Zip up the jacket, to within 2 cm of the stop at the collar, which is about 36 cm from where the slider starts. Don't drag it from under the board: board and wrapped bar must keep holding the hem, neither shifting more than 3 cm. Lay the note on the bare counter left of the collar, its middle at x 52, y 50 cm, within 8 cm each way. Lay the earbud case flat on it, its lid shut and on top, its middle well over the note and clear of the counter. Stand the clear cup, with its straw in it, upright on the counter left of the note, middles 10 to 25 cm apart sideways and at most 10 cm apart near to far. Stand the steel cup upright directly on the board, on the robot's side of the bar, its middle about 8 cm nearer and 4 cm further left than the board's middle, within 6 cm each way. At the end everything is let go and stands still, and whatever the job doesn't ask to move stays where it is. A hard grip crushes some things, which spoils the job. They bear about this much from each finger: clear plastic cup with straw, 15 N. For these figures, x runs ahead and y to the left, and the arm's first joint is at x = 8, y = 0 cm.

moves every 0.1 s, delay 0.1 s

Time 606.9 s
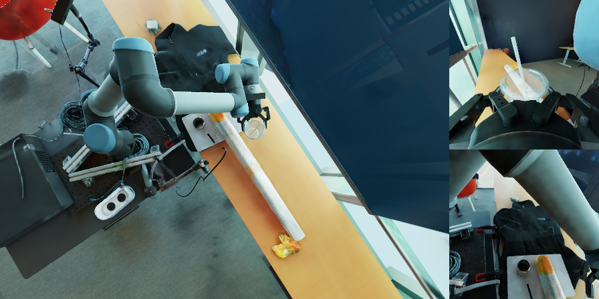C585 R534774293510526404401500490085

hold
R500502500
R500502500
R500502500
R500502500
R500502500
R500502500
R500502500
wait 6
R498500500
R492500501501501500500
R484499503502503500500
R472497505503506501500
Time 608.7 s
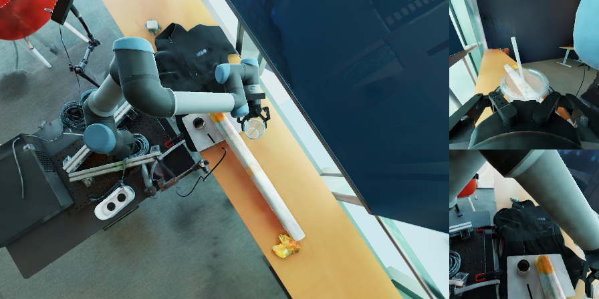C585 R534774293509526404401499490085

R460493506504509501500
R447489507503512501500
R435483508502515501500
R424476508500517501500
R415468507498519501500
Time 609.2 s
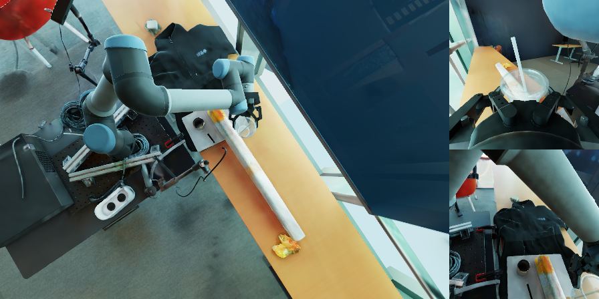C585 R521773295500529404400498500085

R410460507496520501500
R408453506493520501500
R410448505491519501500
R415445504489518500500
R425447503489515500500
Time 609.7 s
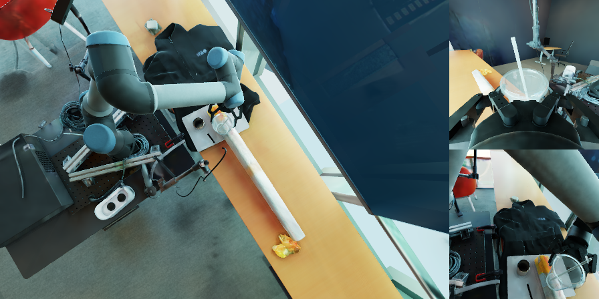C585 R495762297480525405402497520085

R438453503490512500500
R454463502492509500500
R470475501494506500500
R482484500497503500500
R490491500
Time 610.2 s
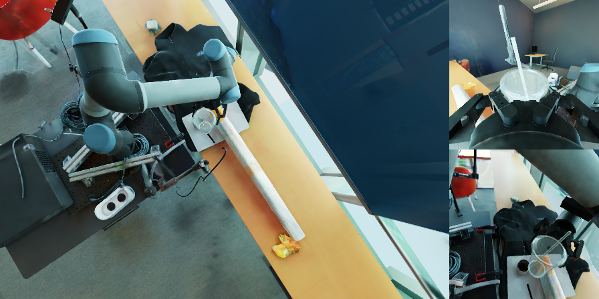C585 R478750297468515407405499532085

R495494500
R497496500
R498497500
R498498500
hold
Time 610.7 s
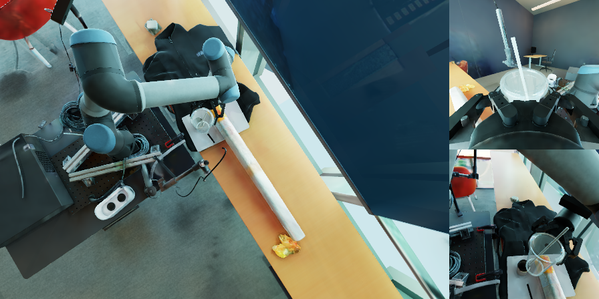C585 R477748297467515407406499533085

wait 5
R500501501
R496502505500502499500
R490505511500505499500
R483508518501508498500
R475511527502511497500
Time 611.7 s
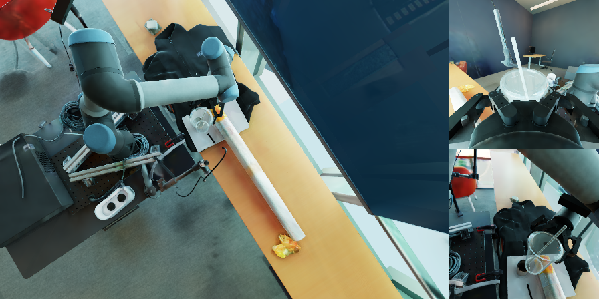C585 R475748298466515407406500534085

R468514536503514496500
R461517545503517496500
R455520554504520495500
R449522563504523495500
R444524572504525495500
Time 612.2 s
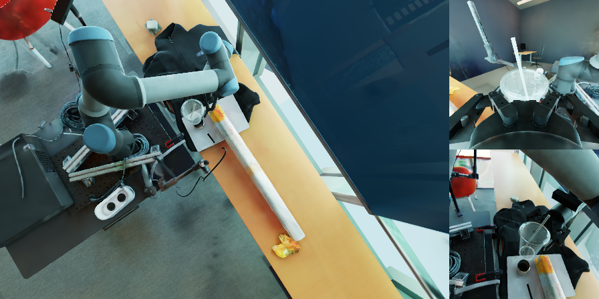C585 R465752310453519414413502548085

R440525581504528495500
R437526590504530496500
R435526598504531496500
R434525606504533497500
R433523613504534497500
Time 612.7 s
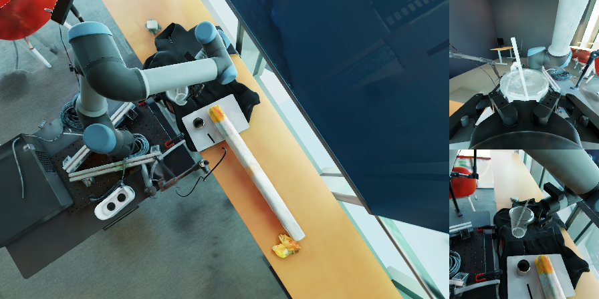C585 R446760334431526432430504572085

R450517588503526498500
R450516592502527499500
R451515597502528500500
R448514608502531501500
R446513618502533502500
